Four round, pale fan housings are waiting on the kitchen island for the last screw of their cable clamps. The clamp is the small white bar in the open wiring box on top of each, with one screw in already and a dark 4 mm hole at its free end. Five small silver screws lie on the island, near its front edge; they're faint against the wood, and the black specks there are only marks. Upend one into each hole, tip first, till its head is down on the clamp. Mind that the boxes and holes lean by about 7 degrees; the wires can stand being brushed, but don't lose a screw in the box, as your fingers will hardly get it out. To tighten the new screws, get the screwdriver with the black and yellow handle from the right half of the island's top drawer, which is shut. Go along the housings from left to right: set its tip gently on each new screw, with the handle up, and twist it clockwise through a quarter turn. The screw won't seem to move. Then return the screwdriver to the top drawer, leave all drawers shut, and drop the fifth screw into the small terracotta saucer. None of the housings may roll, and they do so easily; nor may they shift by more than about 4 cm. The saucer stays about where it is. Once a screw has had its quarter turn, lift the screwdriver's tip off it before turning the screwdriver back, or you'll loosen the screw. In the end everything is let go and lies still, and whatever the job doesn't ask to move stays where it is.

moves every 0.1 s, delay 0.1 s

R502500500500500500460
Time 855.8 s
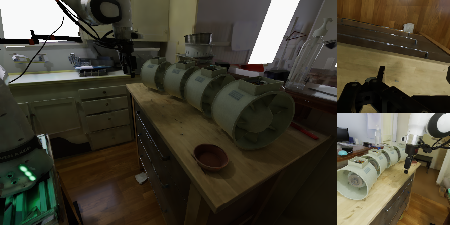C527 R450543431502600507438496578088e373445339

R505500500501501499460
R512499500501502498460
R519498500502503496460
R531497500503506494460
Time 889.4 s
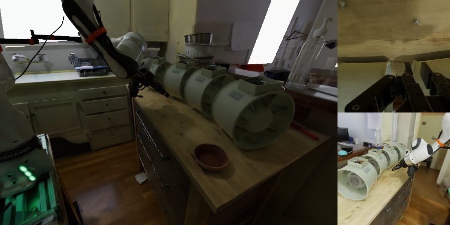C527 R501563425570566526465500594021e399449352

R490505496499498503500
R492503496
R495501497
R497499498
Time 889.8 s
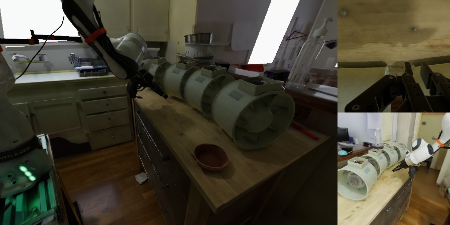C527 R499565424568568527463500593021e399449352

R498497499
R499496500
R499496500
R499497500
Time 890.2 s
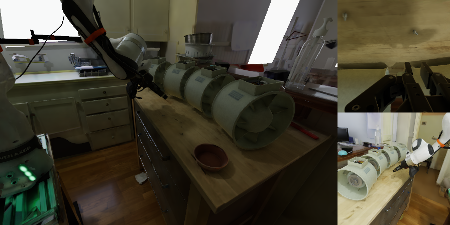C527 R499565424568568527463500593021e398449352

R499498500
hold
hold
hold
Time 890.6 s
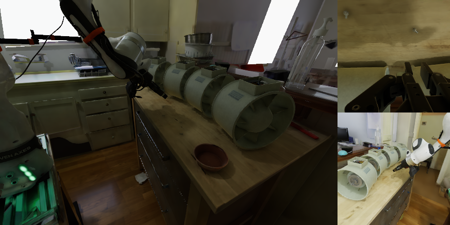C527 R498564424568568527463500593021e398449351

hold
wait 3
R500510499e505502504
R497530497e513506510
R494548497e522510517
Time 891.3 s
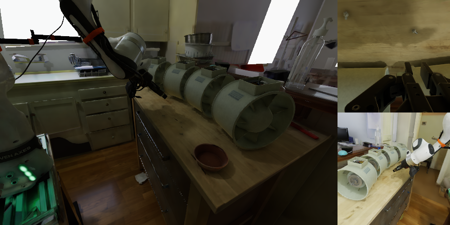C527 R498565423568568527463500593021e398449352

R496551500e525512519
R499538505e521510516
R502522508
R504508509
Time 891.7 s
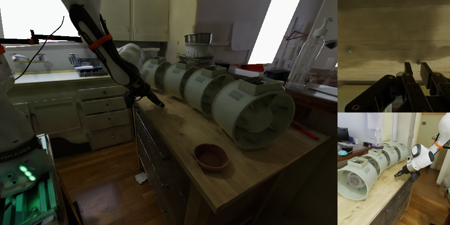C527 R495577421567570526463502593021e402451354

R506501508502500498500
R506501508502500498500e505503504
R506501508502500498500
R506501508
R506502508
R506502508
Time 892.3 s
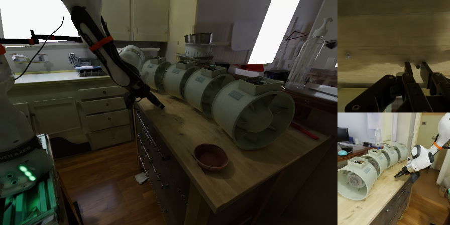C527 R495578421567569525463502593021e403451355

R505502507
R504503505
R503503503
R502502501
